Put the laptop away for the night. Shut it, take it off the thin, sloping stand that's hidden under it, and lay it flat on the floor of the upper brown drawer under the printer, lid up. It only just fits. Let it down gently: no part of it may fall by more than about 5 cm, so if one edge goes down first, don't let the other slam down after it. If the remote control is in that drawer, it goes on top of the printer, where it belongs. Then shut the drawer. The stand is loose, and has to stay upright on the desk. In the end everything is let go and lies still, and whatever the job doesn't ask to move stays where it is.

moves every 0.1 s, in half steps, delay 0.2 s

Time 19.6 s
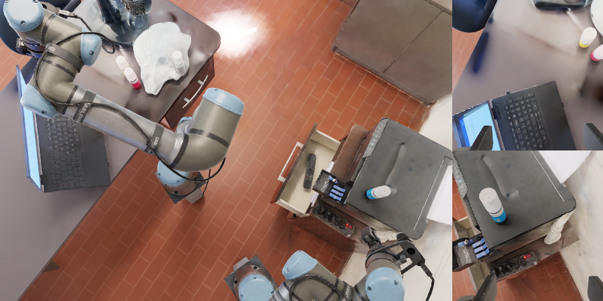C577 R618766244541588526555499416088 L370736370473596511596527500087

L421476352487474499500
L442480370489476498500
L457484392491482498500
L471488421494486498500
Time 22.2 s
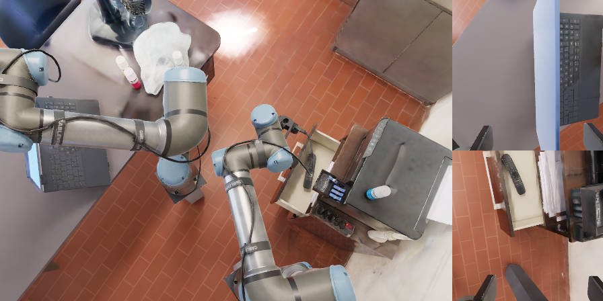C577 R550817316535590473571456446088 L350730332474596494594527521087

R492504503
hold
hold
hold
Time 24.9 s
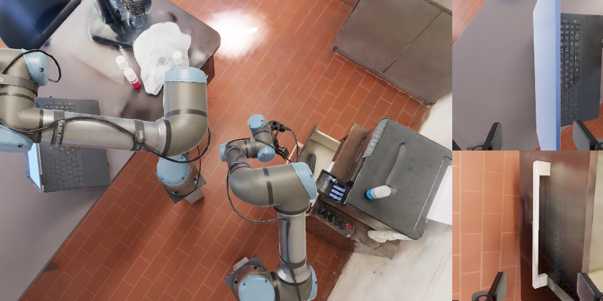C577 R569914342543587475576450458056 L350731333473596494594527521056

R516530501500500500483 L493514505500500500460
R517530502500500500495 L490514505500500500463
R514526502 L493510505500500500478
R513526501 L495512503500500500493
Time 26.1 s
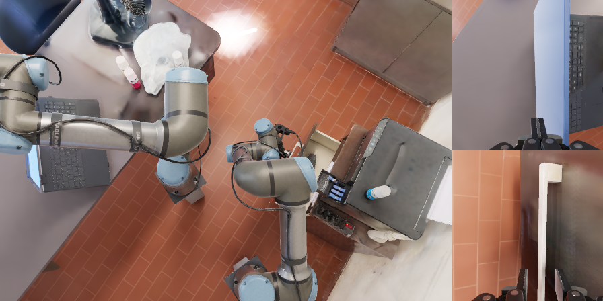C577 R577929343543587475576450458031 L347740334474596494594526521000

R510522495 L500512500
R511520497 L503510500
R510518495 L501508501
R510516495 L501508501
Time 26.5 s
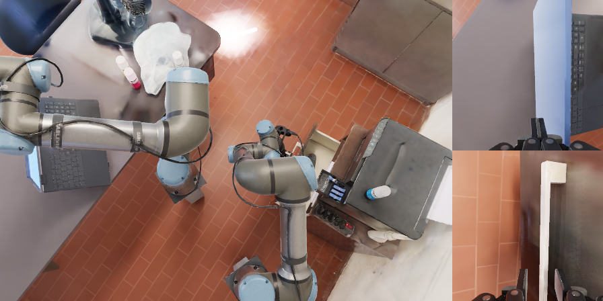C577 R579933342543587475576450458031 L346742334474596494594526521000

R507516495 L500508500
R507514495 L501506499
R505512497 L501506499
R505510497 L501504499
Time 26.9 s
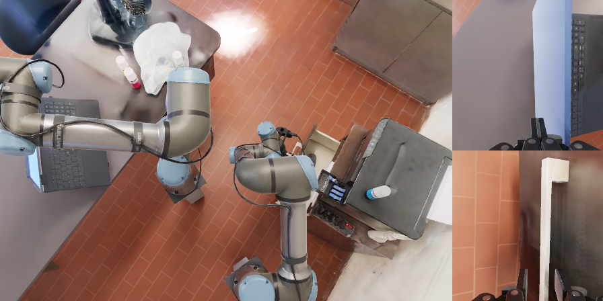C577 R580935341543587475576450458031 L346744334474596495594526521000

R504510498 L501504499
R504510498 L501504499
R504510498 L501504499
R504508498 L501504499
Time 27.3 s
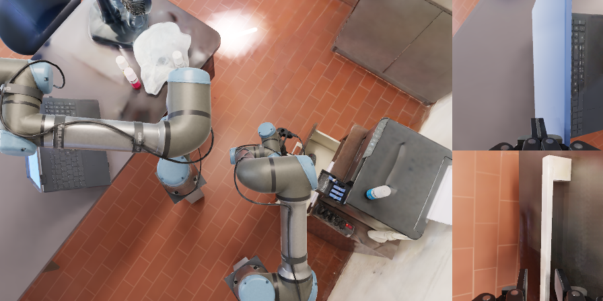C577 R581937341543587475576450458031 L346745334474596495594526521000

R504506498
R504506498 L501502499
R504506498 L501502499
R503506497
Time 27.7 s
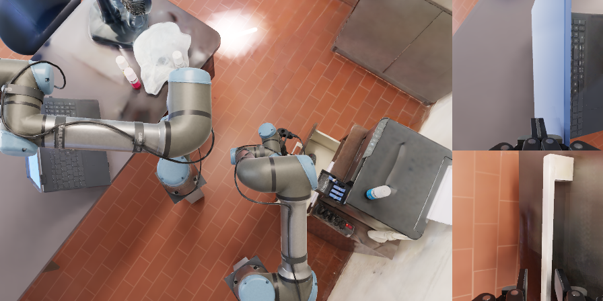C577 R582938341543587475576450458031 L347745334474596495594526521000

R501506499 L501502499
R501506499 L500502500
R503506497
R504506498 L500504500
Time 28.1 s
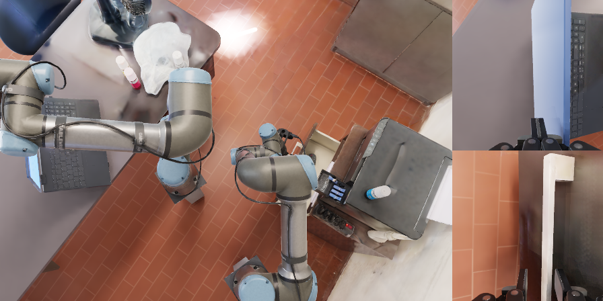C577 R582939340543587475576450458031 L347746334474596494594526521000

R504506498
R504506498
R501506499 L500502500
R501504499
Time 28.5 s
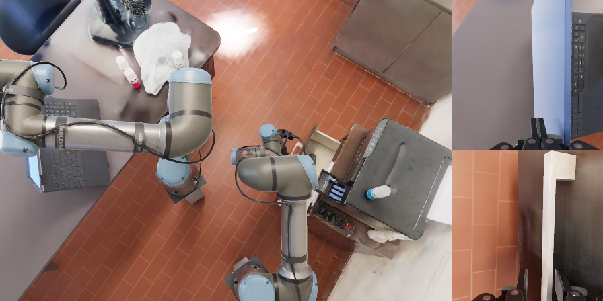C577 R583940340543587475576450458031 L346746334474596494594526521000

hold
hold
hold
hold
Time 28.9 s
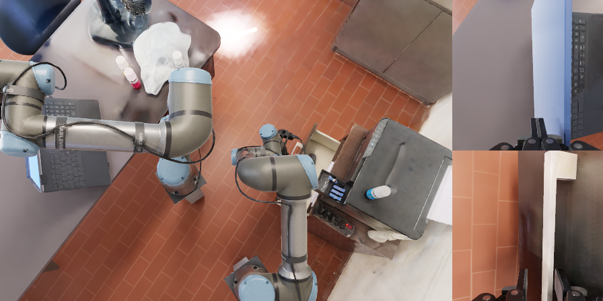C577 R583940340543587475576450458031 L346747334474596494594526521000

R499500501 L511504502501500496500
R495500503 L524508506501500493500
R490502505 L534510507502500489500
R488502505 L533508508502500491500
R489502503 L533508508502500491500
R490500505 L533508508502500491500
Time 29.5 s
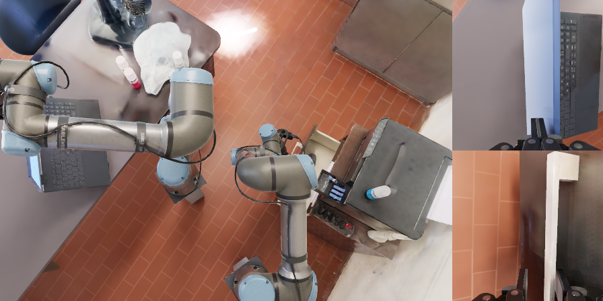C577 R582940341543587475575450458031 L351748335479598495596521521000

R490500505 L526508507501500493500
R490500505 L524510506502500491500
R490500505 L524512506502500491500
R489500506 L530516508502500489500
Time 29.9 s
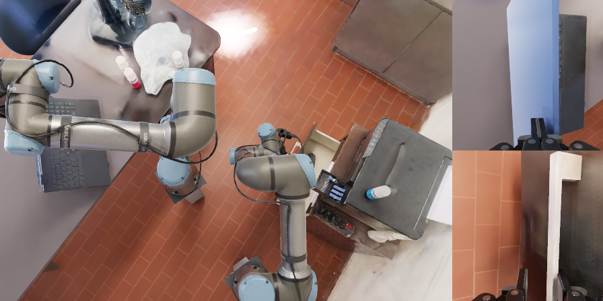C577 R581940341544587475575450458031 L356749336483599496596517521000

R488500505 L530518508501500490500
R488500505 L530518508501500490500
R488502505 L532518507504500490500
R490502505 L524514506502500491500
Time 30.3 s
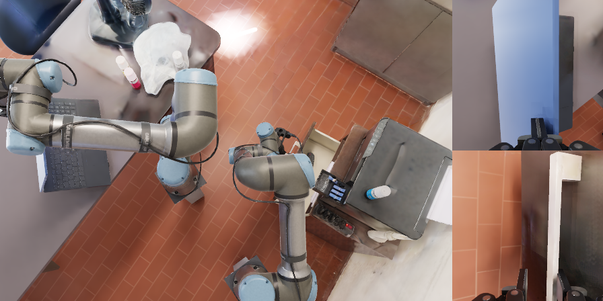C577 R579940342544587475575450458031 L361752337490599497597511521000

R490502505 L523516504502500494500
R492500503 L523518504
R490500505 L527522506501500496500
R490500505 L526522507
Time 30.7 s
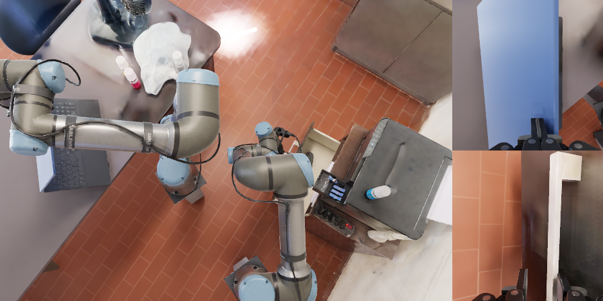C577 R578940343544587475575450458031 L365755338494600499597506521000

R490500505 L526524507500500494500
R490500505 L526524507501500496500
R489500503 L524522506
R489502503 L526522507501500496500
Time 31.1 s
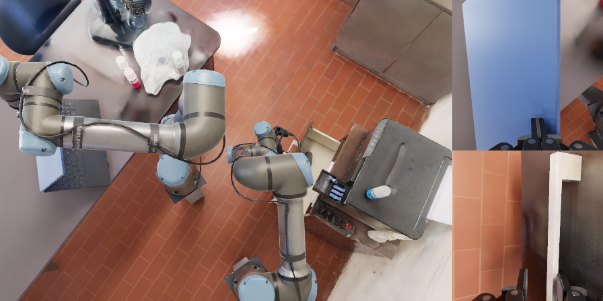C577 R577940344544587475575450458031 L370759339496600499598504521000

R492502503 L517516505
R492502503 L517518505
R492500503 L516522503501500496500
R490500505 L520528505
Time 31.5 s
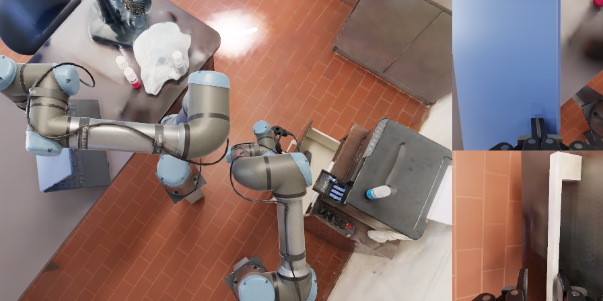C577 R576940344544587475575450458031 L373762340498600499598502522000

R490500505 L520528505
R490500505 L520528505501500496500
R490500505 L520526505
R490502505 L520526505501500496500
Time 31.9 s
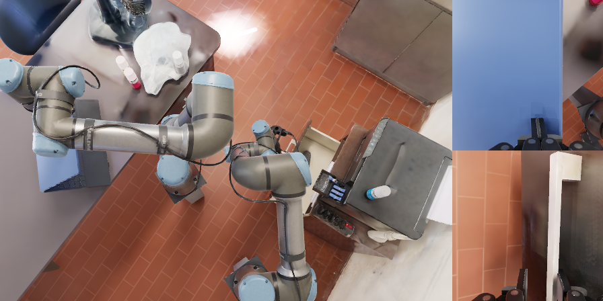C577 R575940345544587475575450458031 L377767341500600500598500522000

R489502503 L522528506501500496500
R492502503 L514520505
R493500502 L512522505
R493500502 L510524504500500497500
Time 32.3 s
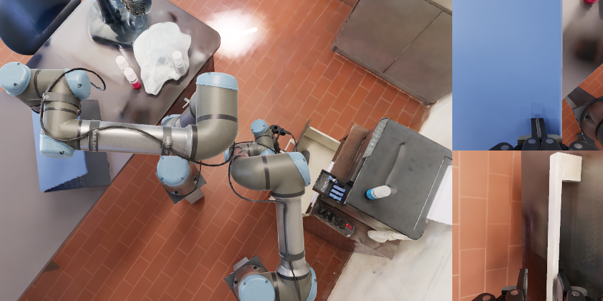C577 R573940346544587475575450457031 L380772341502600501598497522000

R489500503 L514532505
R489500503 L513530504501500496500
R489502503 L514530502
R490502505 L513530504502500494500
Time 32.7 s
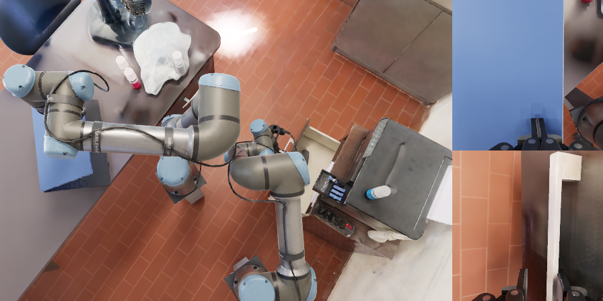C577 R572940346544587475575450458031 L382776342504600501598496522000

R490502505 L513532504
R490500505 L513532504
R493500502 L509522502500500497500
R492500503 L511520502
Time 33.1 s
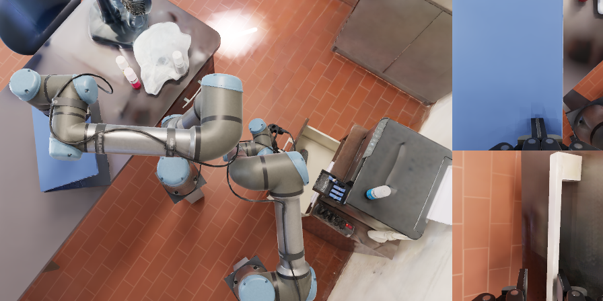C577 R571940347544587475575450458031 L385782343506600502597494522000

R492500503 L513524504501500496500
R489500503 L516532503
R489502503 L514530505501500496500
R489502503 L516530503
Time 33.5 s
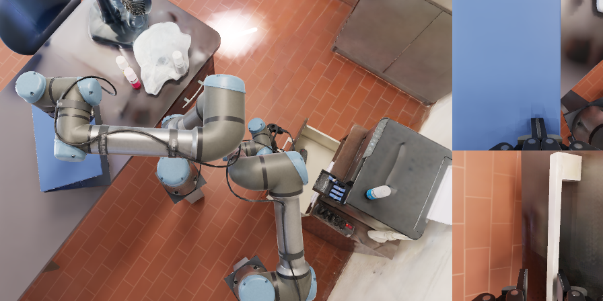C577 R570940347544587475575450458031 L387786343508600502597492522000

R490502505 L516530503501500496500
R490500505 L516530503
R490500505 L513528504501500496500
R489500503 L509530502
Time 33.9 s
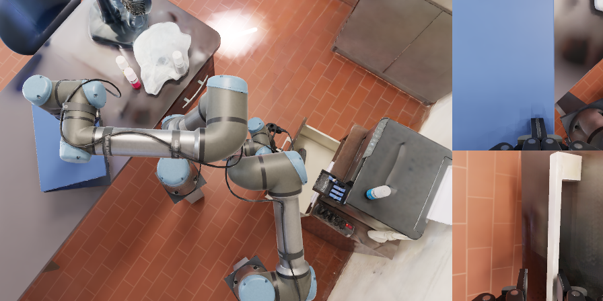C577 R569940348544587475575450458031 L389791344510599502597490521000

R489502503 L504532501501500496500
R489502503 L501536501501500496500
R490502505 L501534501501500496500
R492500503 L501534501500500494500
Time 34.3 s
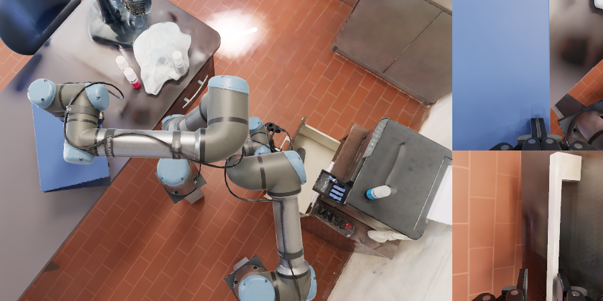C577 R568940349544587475575450458031 L391797344512599503597488521000

R489500503 L500534500
R489500503 L500536500501500496500
R489500503 L500536500501500496500
R493502502 L500522500
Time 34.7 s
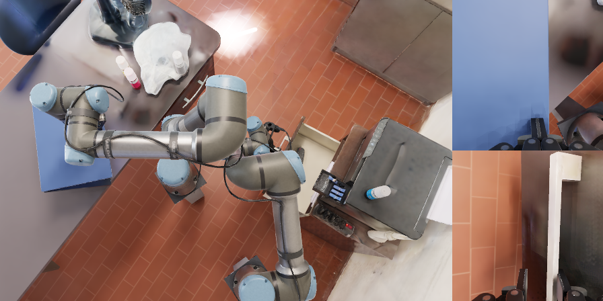C577 R566940350544587475575450458031 L391803344514599503597485521000

R493502502 L497522500
R492502503 L496524499
R490500505 L493534499
R490500505 L493534499
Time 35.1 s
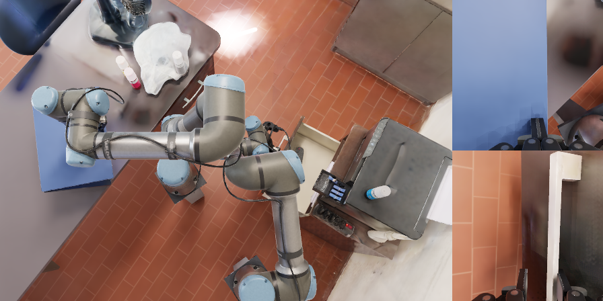C577 R566940350544587475575450458031 L390807344516599503596484521000

R490500505 L491534498
R489502503 L491534498
R489502503 L491534498500500497500
R490502505 L493534499
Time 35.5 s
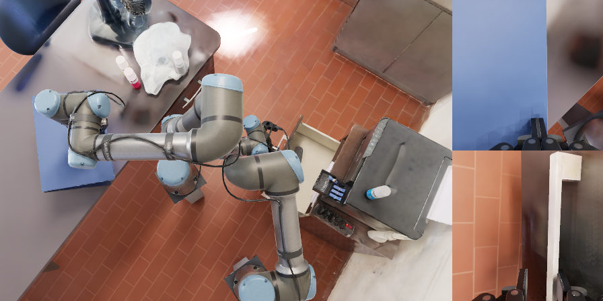C577 R564940351544587475575450458031 L389813344516599503596484521000

R493502502 L496524499
R493500502 L494520498
R493500502 L493520496
R490500502 L490524496
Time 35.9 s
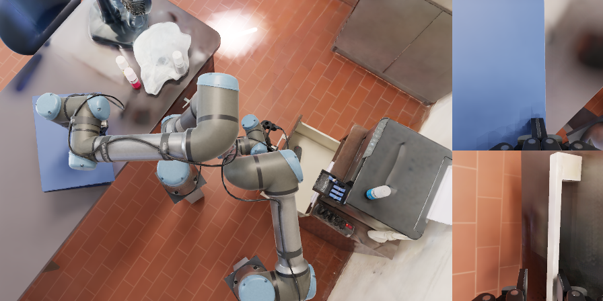C577 R563940351544587475575450458031 L388818344517599503596483521000

R492500503 L490522496
R492500503 L490518496
R493500502 L491518498
R493500502 L493516499
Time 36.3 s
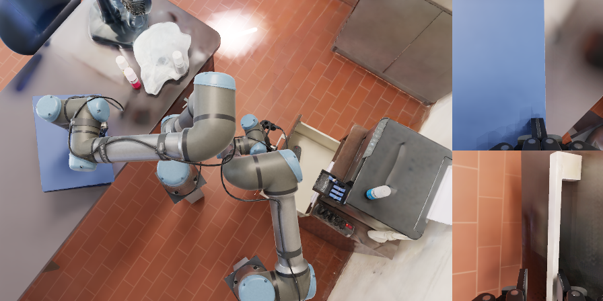C577 R562940352544587475575450458031 L386821343517599503596483521000

R496502502 L494514498
R495502503 L494512498
R496502502 L494512498
R496500502 L496512499
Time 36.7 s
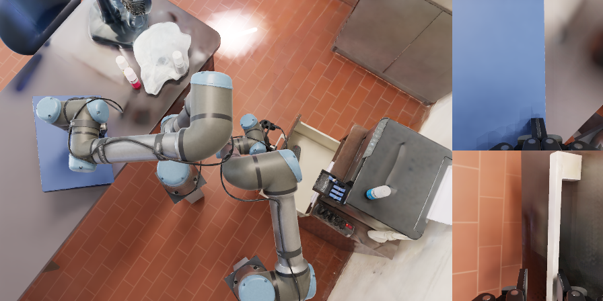C577 R562940352543587475575450458031 L385824343517599503596483521000

L496510499
L496510499
R497500500 L496508499
L497508497
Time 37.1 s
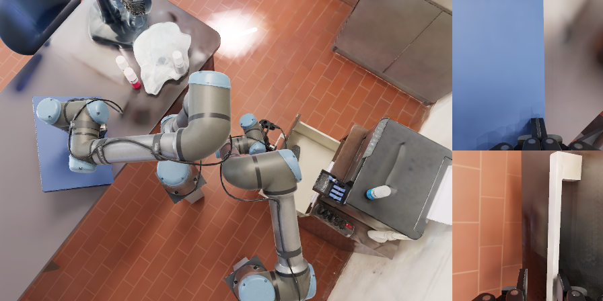C577 R561940352543587475575450458031 L384825343517599503596483521000

L499506499
R497500500 L497506497
L497506500
L497508500
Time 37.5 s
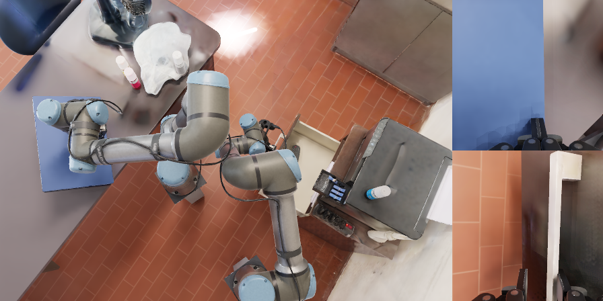C577 R561940353543587475575450458031 L384826343517599503596483521000

L497508500
R499500501 L499506499
L499506499
L499506499
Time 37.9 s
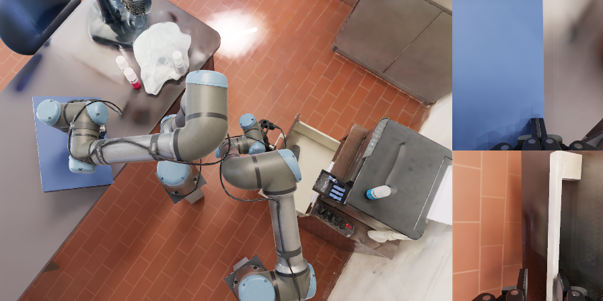C577 R561940353543587475576450458031 L384827342517599503596483521000

R499500501 L496508499
L497506497
L499506499
hold
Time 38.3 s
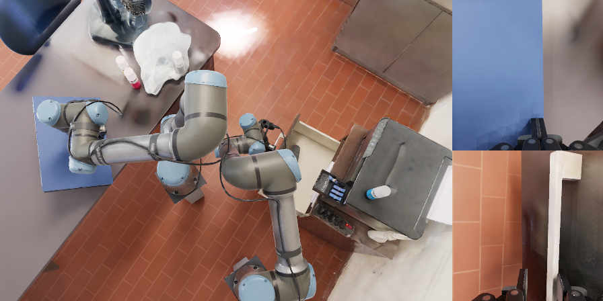C577 R561940353543587475576450458031 L383828342517599503596483521000

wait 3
L499502499
L497504500
hold
L497504500
L497502500
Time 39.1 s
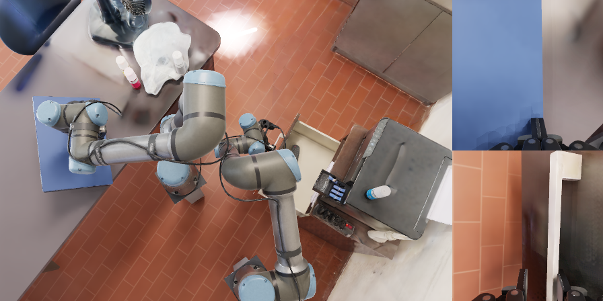C577 R560940353543587475576450458031 L383829342517598503596483521000

hold
L499502499
L497504500
L497504500
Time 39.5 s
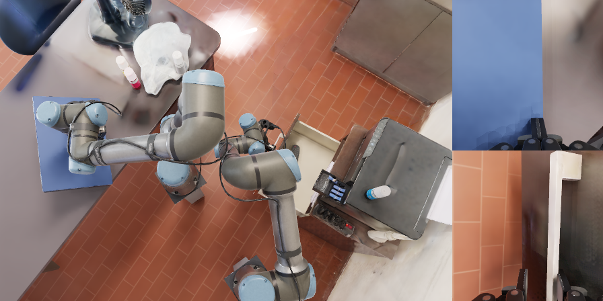C577 R560940353543587475576450458031 L383829342517598503596483521000

L497504500
L500500500
L500500500
L503496500
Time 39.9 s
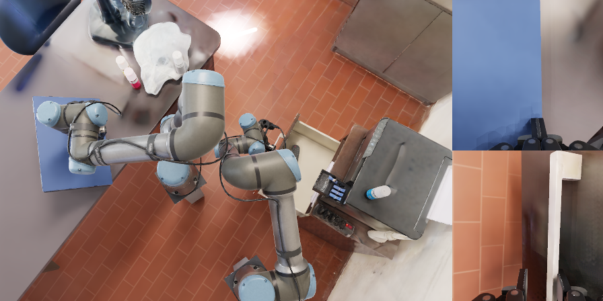C577 R560940353543587475576450458031 L382830342517598503596483521000

hold
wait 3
R486456506
R474414511
R479374503
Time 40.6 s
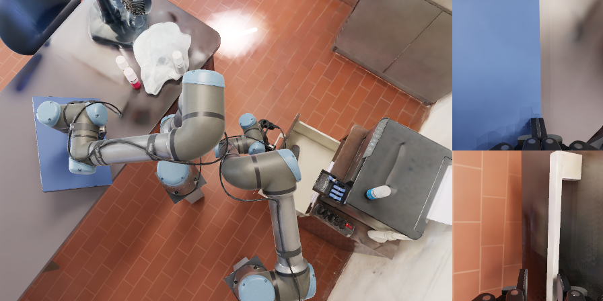C577 R560940353543587475575450458031 L383829342517598503596483521000

R497372489
R514372475
R520372475501500501500
R537380471505500507510
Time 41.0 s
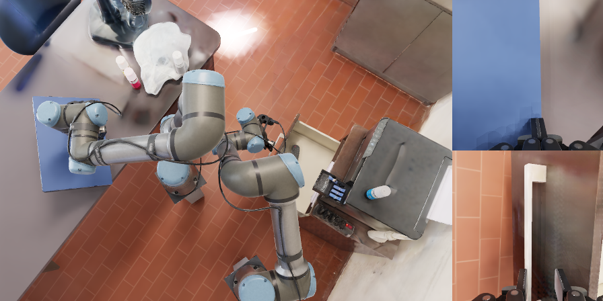C577 R558917352543587475576450458031 L383829342517598503596483521000

R549384469506500511511
R570398463509500516525
R581406463512500519516
R591416461514500523530
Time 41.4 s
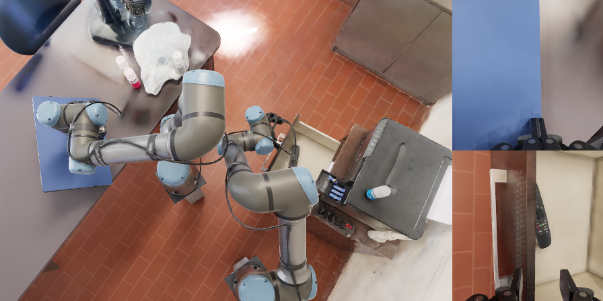C577 R566897347538590478578456456042 L383829342517598503596483521000

R591420461514500523518
R594420461513500525532
R594420461514500523519
R561448474508500515516
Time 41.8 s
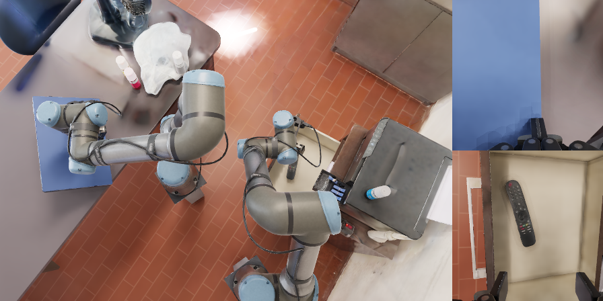C577 R582883340525596486584472453072 L383829342517598503596483521000

R525478487505500507500
R501500499
hold
hold
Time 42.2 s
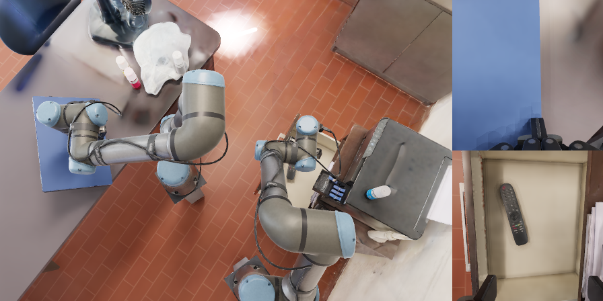C577 R589876337518598490585479452088 L383829342517598503596483521000

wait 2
R502520507497498503500
R504572525494488510500
R511644548489478522500
R515702556489468530500
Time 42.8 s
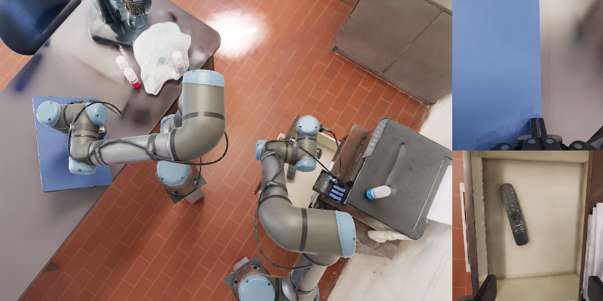C577 R590880338516598489587480454088 L383829342517598503596483521000

R517728544489468533500
R513714525493470532500
R509652511496480523500
R503574503499490510500
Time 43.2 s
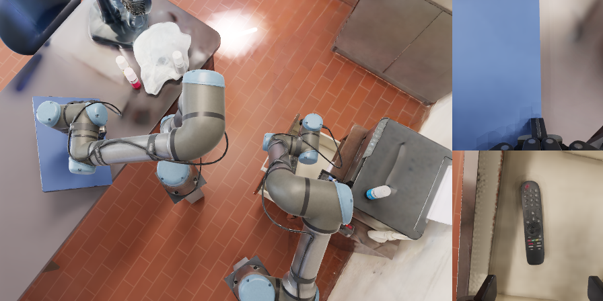C577 R592918346500599483596496473088 L383829342517598503596483521000

R501518501
hold
hold
hold
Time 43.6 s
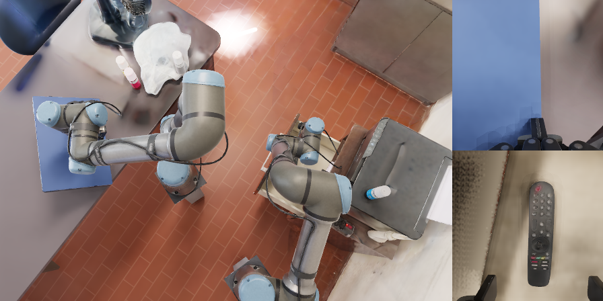C577 R593927346496598483597500477088 L383829342517598503596483521000

R500510500500500500477
R503522500500500500477
R503534500500500500477
R504536498500500500493
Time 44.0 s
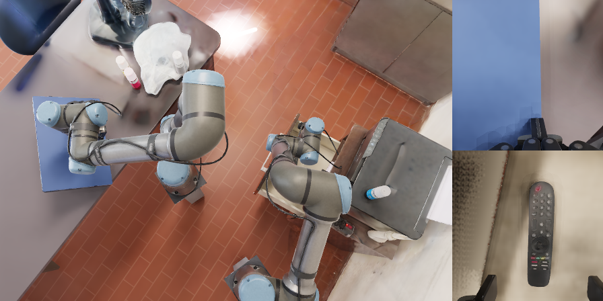C577 R593928346496598483597500477072 L383829342517598503596483521000

R504536498
R504534498
R504534498
R501528499
